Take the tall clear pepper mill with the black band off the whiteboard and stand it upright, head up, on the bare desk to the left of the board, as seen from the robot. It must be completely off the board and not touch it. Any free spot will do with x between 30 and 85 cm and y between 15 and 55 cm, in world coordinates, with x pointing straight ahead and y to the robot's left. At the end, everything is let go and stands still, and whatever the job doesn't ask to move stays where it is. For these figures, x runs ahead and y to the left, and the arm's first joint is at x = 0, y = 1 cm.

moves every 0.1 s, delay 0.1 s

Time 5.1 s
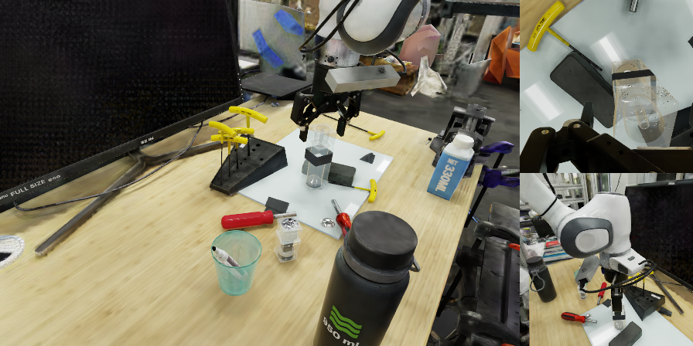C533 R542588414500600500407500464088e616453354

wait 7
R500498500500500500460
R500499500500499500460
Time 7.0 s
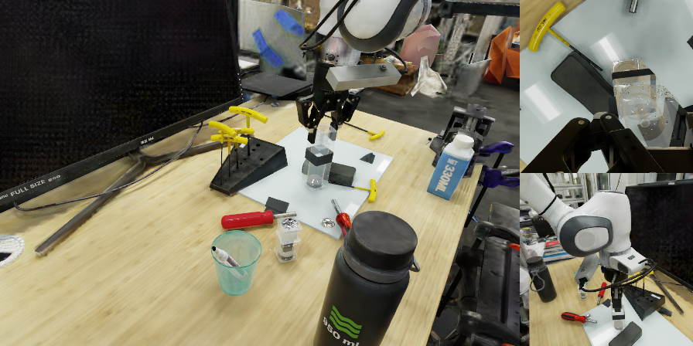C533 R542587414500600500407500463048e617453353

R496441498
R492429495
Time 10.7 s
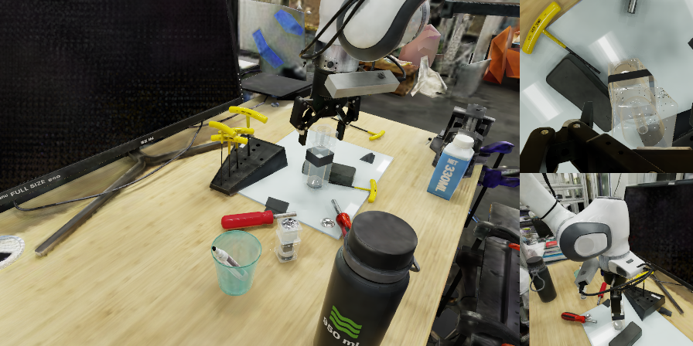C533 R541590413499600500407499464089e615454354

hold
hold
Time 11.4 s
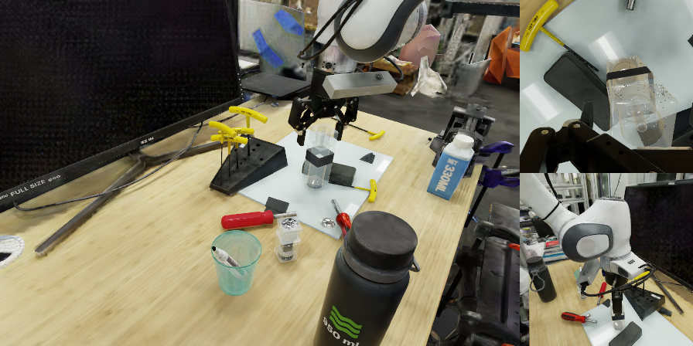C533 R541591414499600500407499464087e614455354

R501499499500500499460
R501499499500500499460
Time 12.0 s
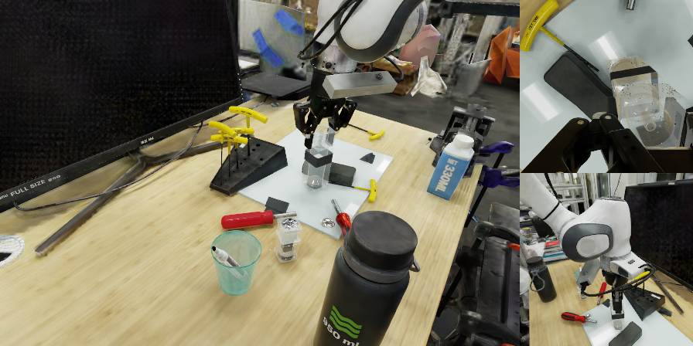C533 R541591414499600500407499464049e614455354

R501499499500500499460
hold
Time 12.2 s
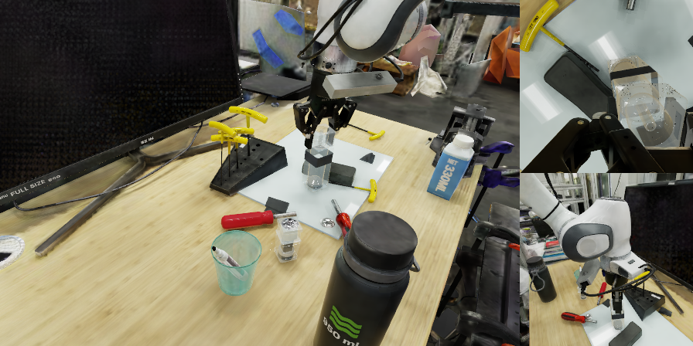C533 R541591414499600500407499464049e614455354

hold
hold
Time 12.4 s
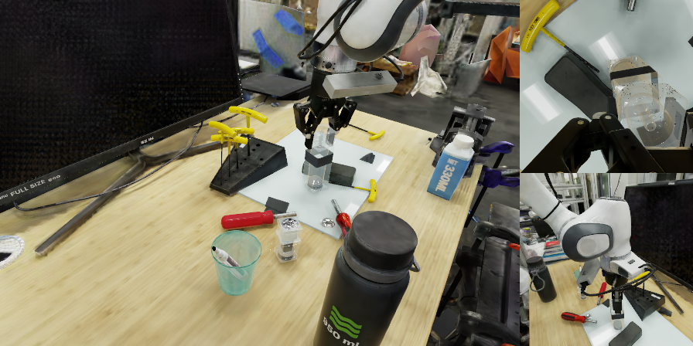C533 R541591414499600500407499464049e614455354

hold
hold
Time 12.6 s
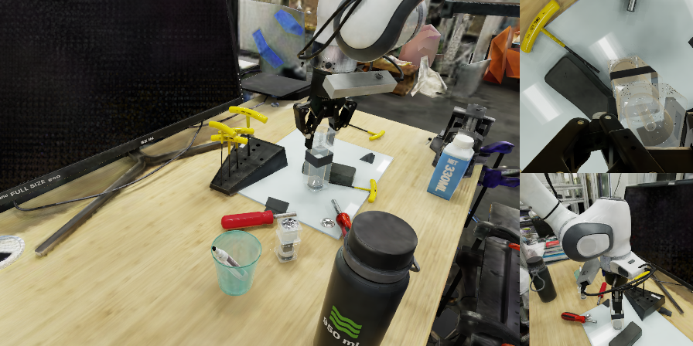C533 R541591414499600500407499463049e614455354

hold
hold
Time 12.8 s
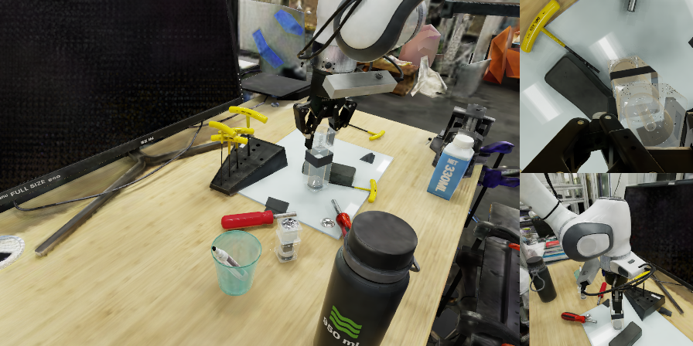C533 R541591414500600500407500463049e614455354

hold
R500494500
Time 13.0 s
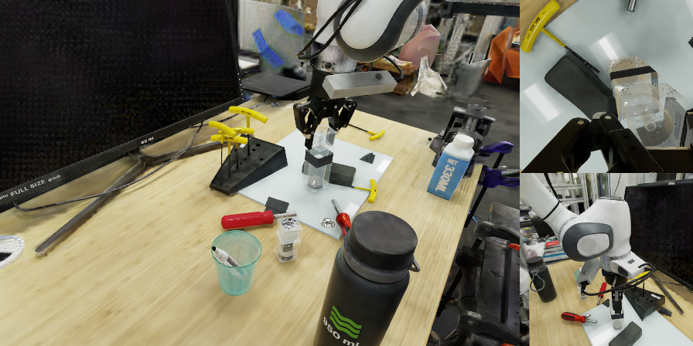C533 R541591414500600500407500463049e614455354

R500489500
R500479500
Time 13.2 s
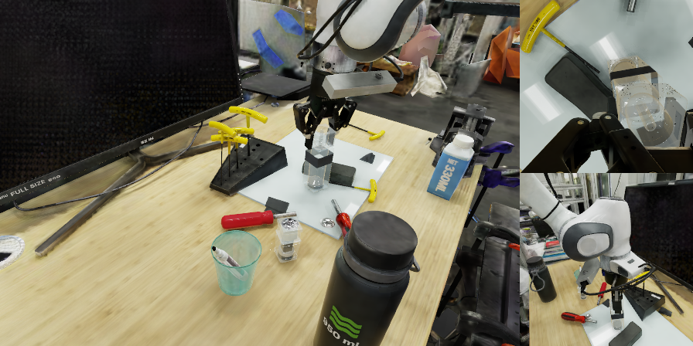C533 R541591413500600500407500463049e614455354

R500469500
R500457499
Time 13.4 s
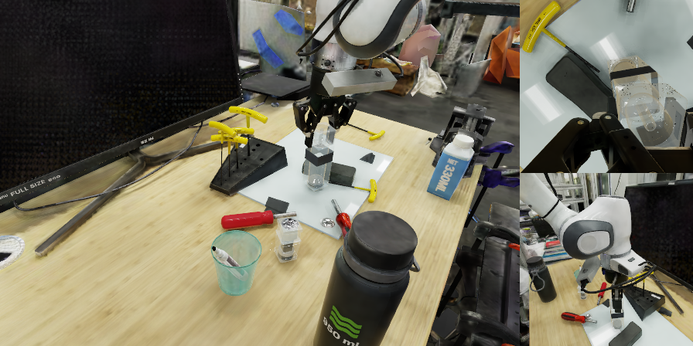C533 R541589414500600500407500464049e615454354

R500448498
R497442494
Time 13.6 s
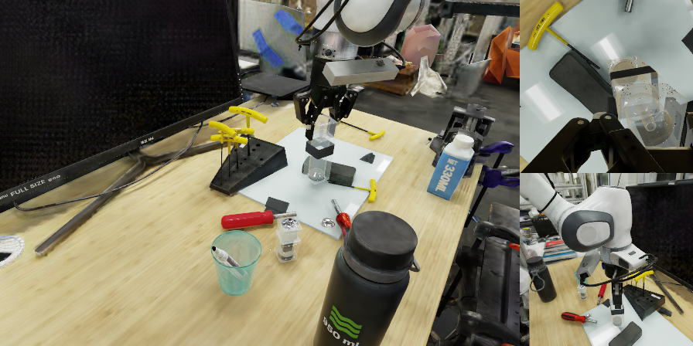C533 R540582414500600500407500464049e618452351

R495439491
R492445488
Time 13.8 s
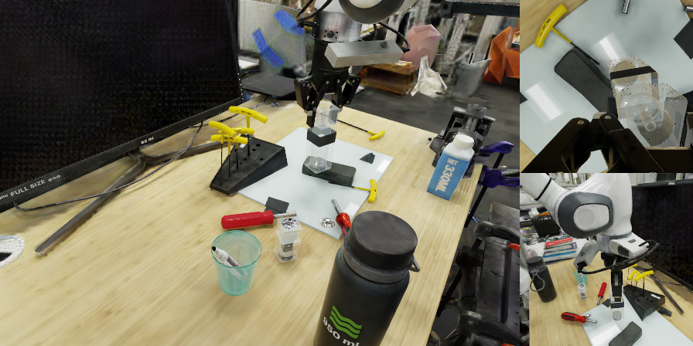C533 R539573413500600500407500464049e621450349

R490452486
R490464487
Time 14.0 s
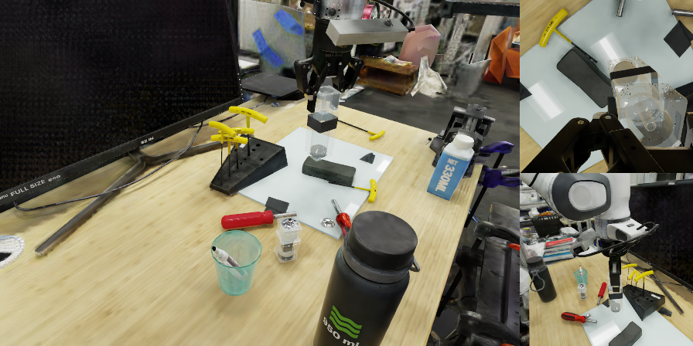C533 R538565411500600500407500464049e623448346

R490473489
R493484493
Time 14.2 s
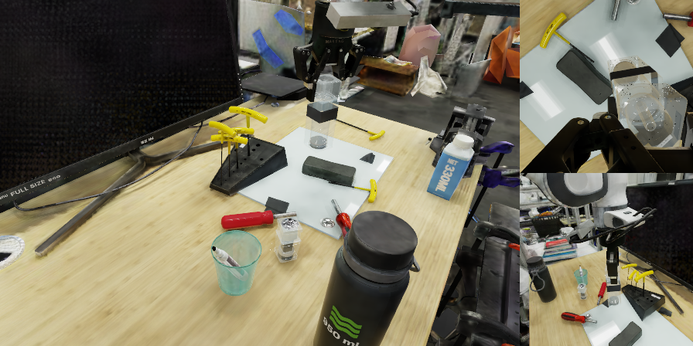C533 R537561410500600500407500464049e625447345

R496491496
R497496498
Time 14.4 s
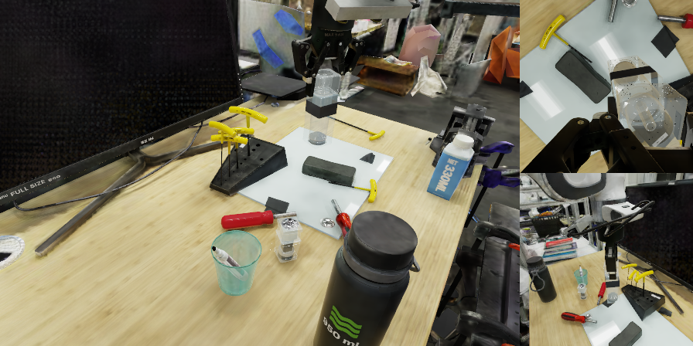C533 R536559409500600500407500464049e625447344

R498498499
R498498499
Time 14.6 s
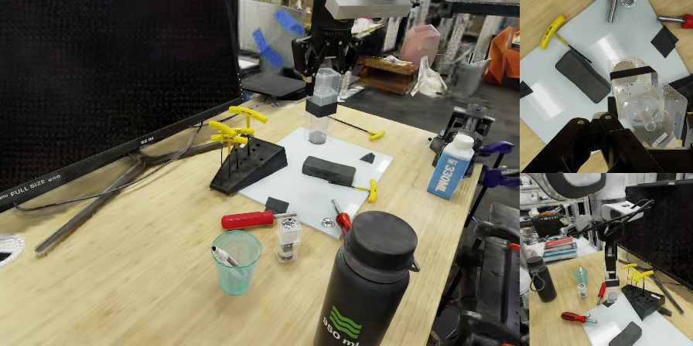C533 R536559408500600500407500464049e625447344

R498498499
R498498499
R498498500
hold
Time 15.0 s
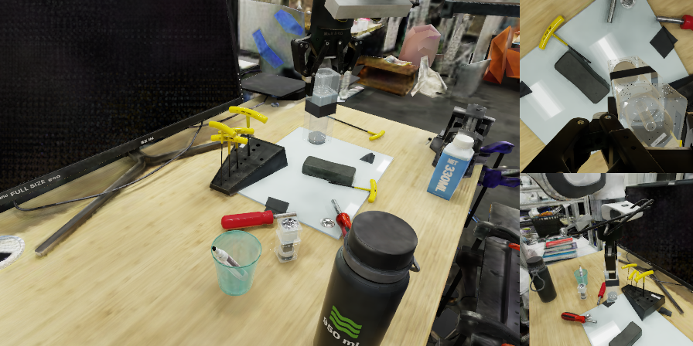C533 R536558408500600500407500464049e625447344

hold
hold
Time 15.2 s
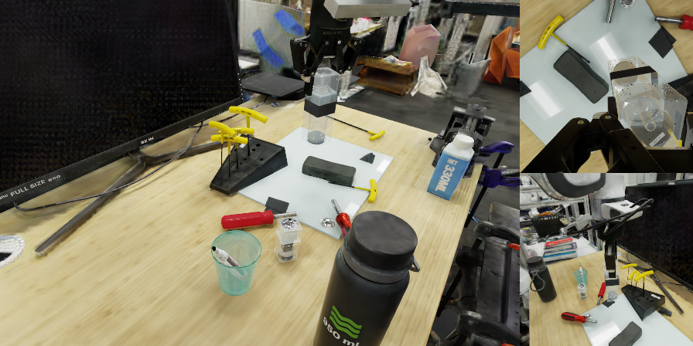C533 R535558408500600500407500464049e625446344

hold
hold
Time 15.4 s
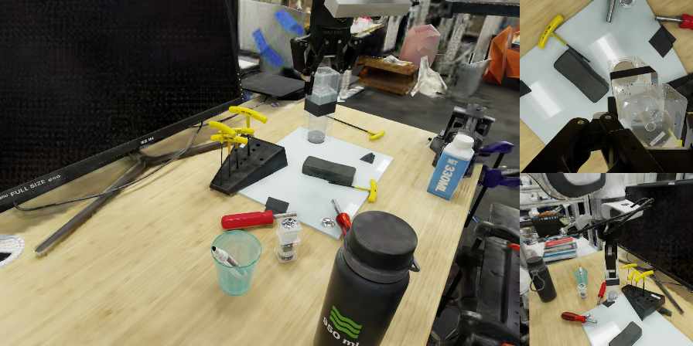C533 R535558408500600500407500464049e625446344

hold
hold
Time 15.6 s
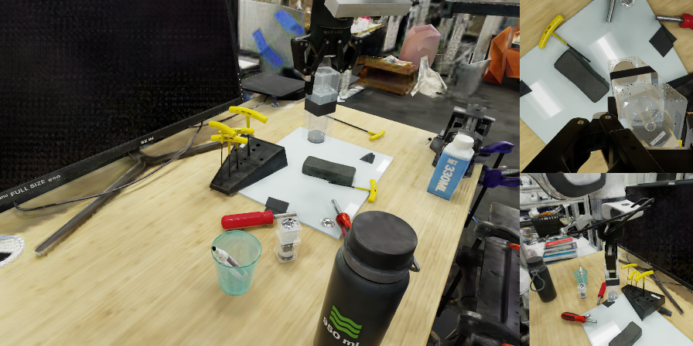C533 R536558408500600500407500464049e625446344

hold
R494500493
R487500487
R477500476
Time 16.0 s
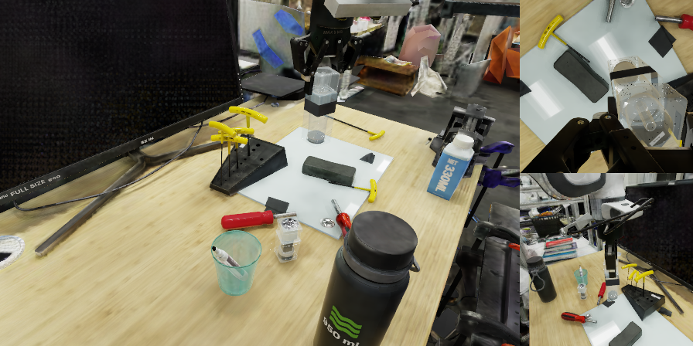C533 R535558408500600500407500464049e625446343

R469500469
R459500460
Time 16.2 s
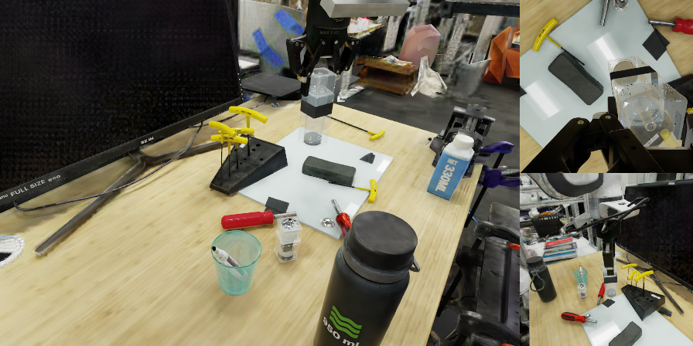C533 R531557403499600500407499463049e625446343

R452501454
R447503451
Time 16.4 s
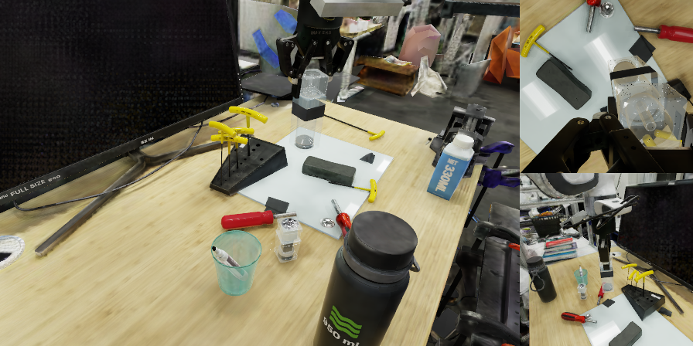C533 R525556396498600501407499463049e623447342

R444505451
R443506452
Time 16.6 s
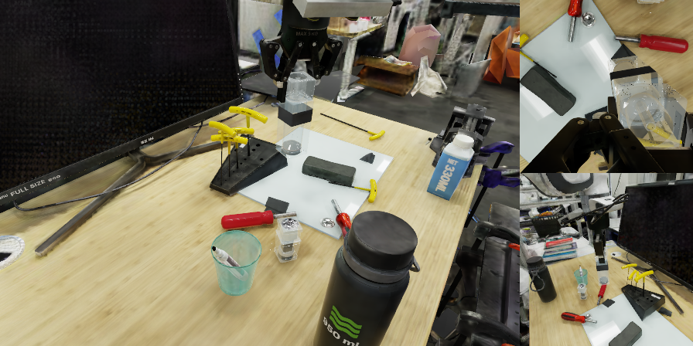C533 R519556389498600501407499463049e621447341

R442506453
R442507453
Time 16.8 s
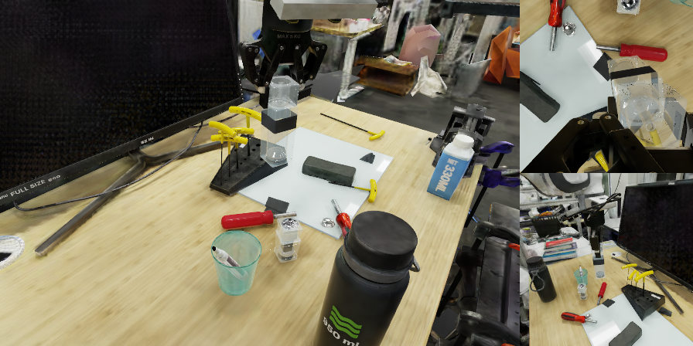C533 R510556379498600501407499463049e617449341

R441507452
R441507452
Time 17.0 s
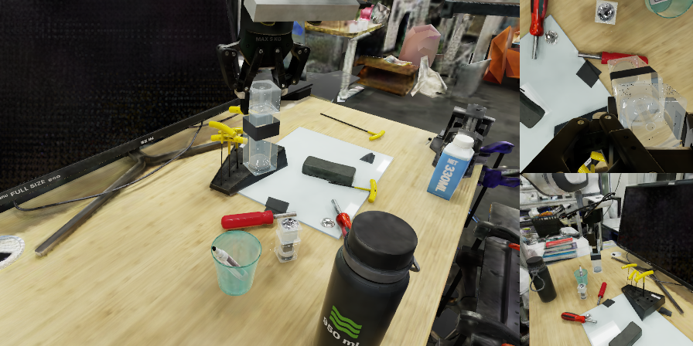C533 R504555374498600501407498463049e614451340

R440507451
R440512452
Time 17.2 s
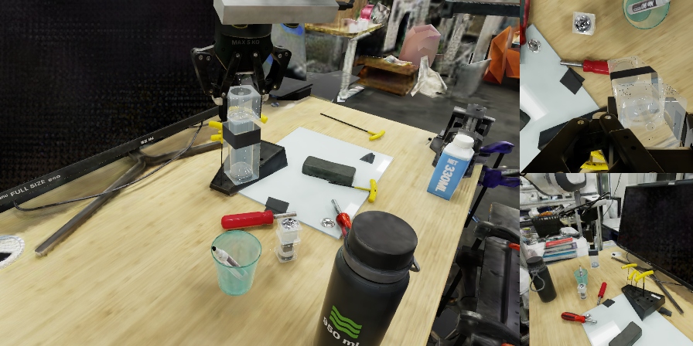C533 R496555366498600501407498463049e609453340

R439517452
R443532455
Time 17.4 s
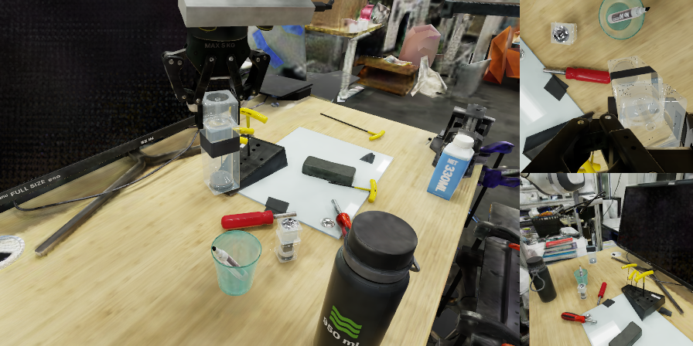C533 R489555358498600501407498463049e604457339

R446544458
R456561468
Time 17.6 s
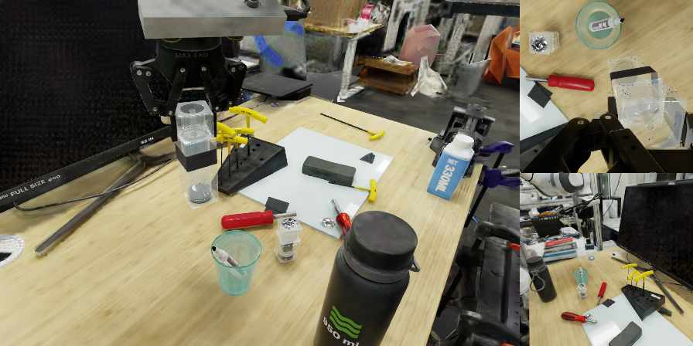C533 R481558351498600500407498463049e598461338

R464573476
R474574487
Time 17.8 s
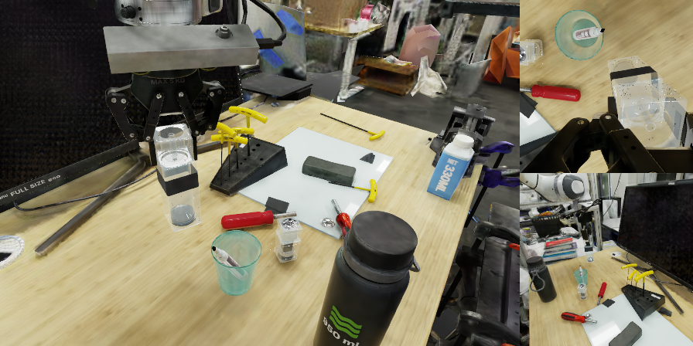C533 R476565346499600500407499463049e592467338

R480571494
R485559498
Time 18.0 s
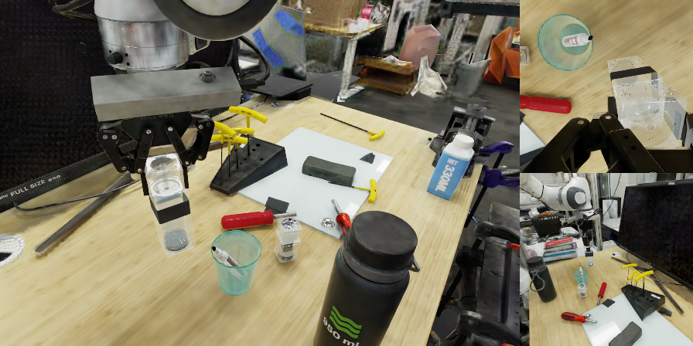C533 R473578343500600499407500464049e586473338

R489549499
R491535499
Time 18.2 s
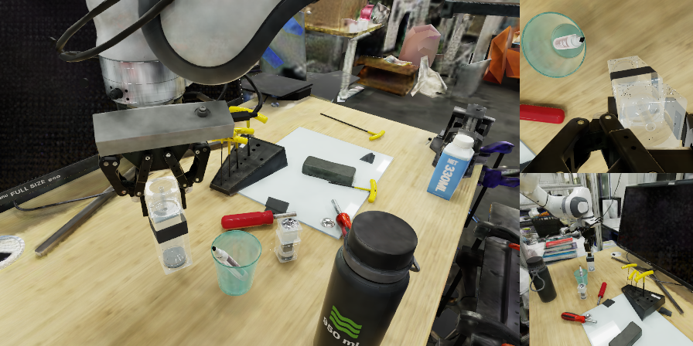C533 R473584343501600499407500464049e584476339

R492526498
R493517498
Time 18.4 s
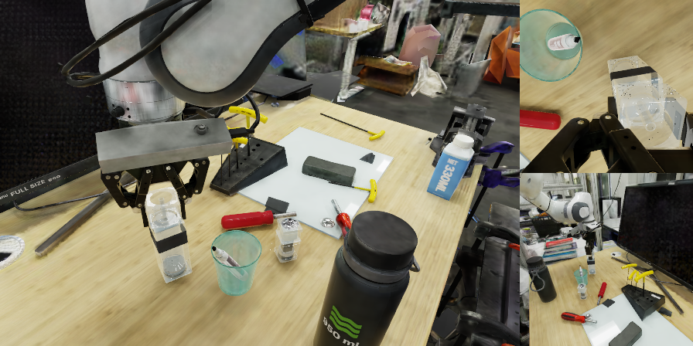C533 R472588344500600499407500464049e583478339

R493513498
R494511498
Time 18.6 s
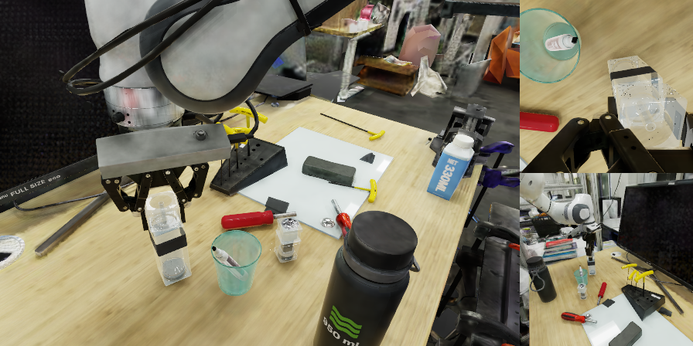C533 R472589344500600499407500464049e583479339

R495511498
R495511498
R495511498
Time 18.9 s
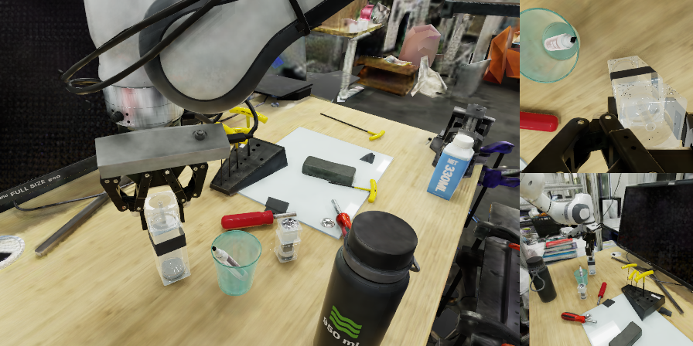C533 R472589344500600499407500464049e582479339

R496510498
R497508498
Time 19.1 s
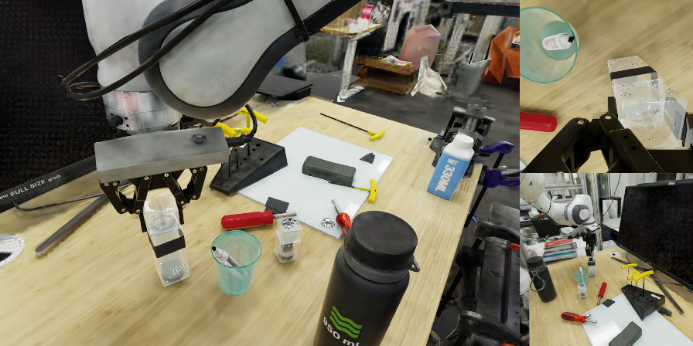C533 R471590343500600500407500464049e582480338

R498504500
hold
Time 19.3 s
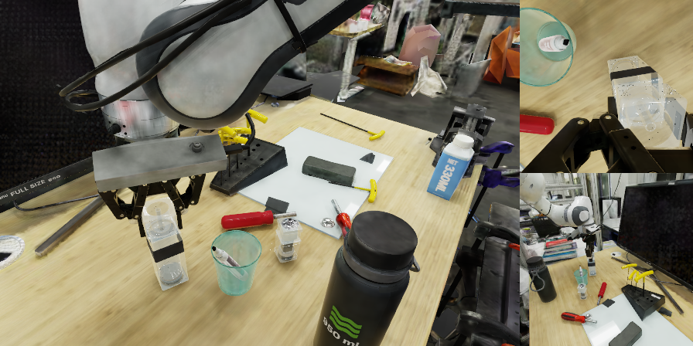C533 R471592343500600501407500463049e581481337

hold
hold
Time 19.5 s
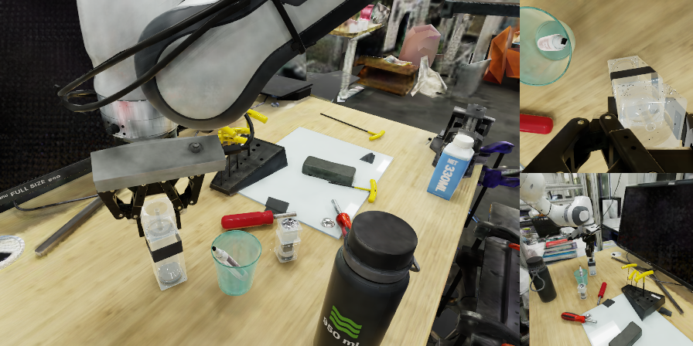C533 R470592343500600501407500464049e581481337

hold
hold
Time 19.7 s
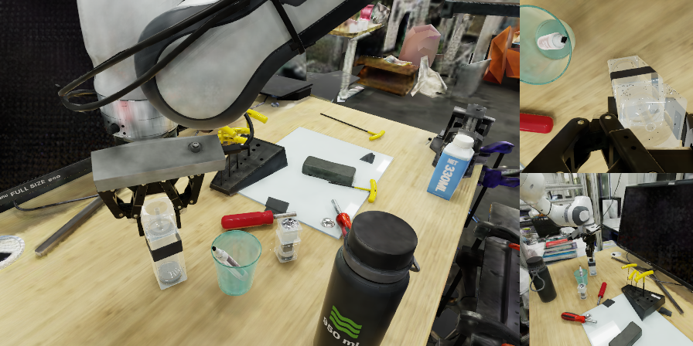C533 R470592343500600501407500464049e581481337

R501500500499500500540
R501500500499500500540
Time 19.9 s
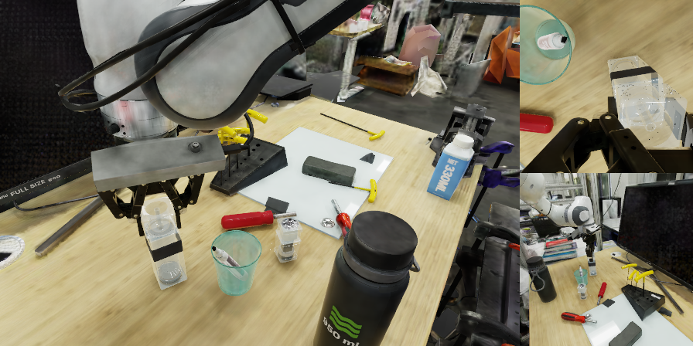C533 R470592343500600501407500464049e581481337

R501500500499500500540
R501500500499500500532
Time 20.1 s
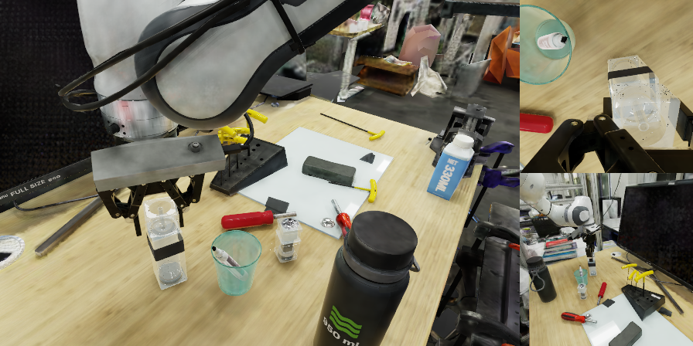C533 R470592343500600501407500464061e581481337

R501493499499500500523
R501487498499500500514
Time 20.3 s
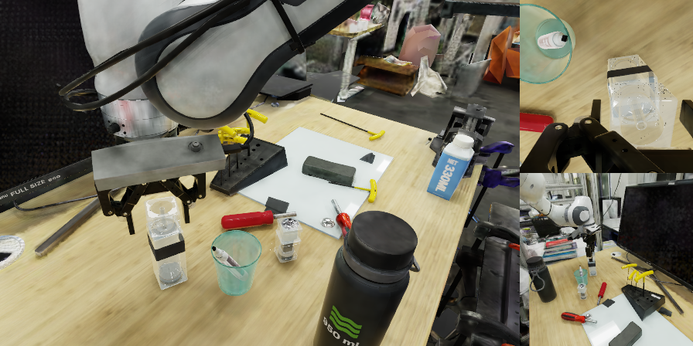C533 R470591344500600501407500464079e581481338

R501472498499500500505
R503459497
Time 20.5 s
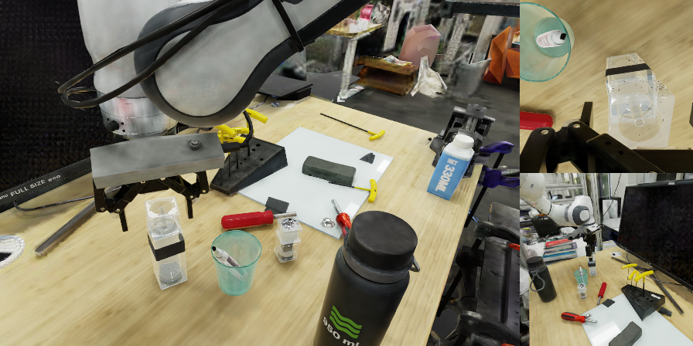C533 R470591344499600501407499464089e581481338

R506448497
R509442496
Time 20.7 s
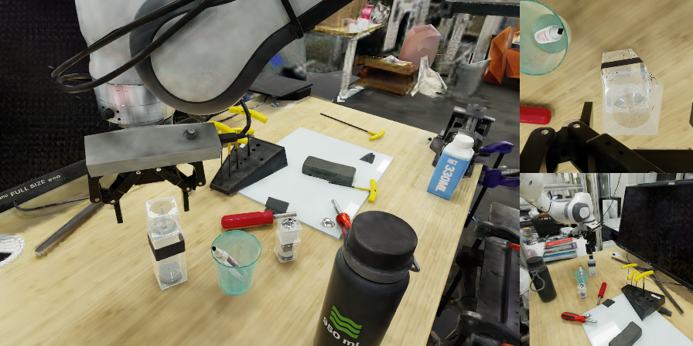C533 R468586344498600501407498464089e582479337

R510448495
R511457494498499498500
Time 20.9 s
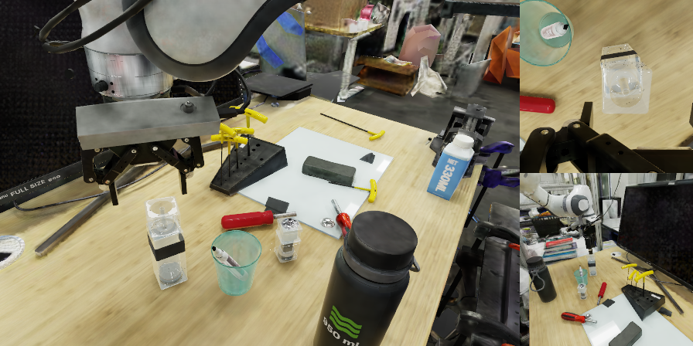C533 R468578345497600502407498464089e584477337

R510474493498499498500
R510486493498499497500
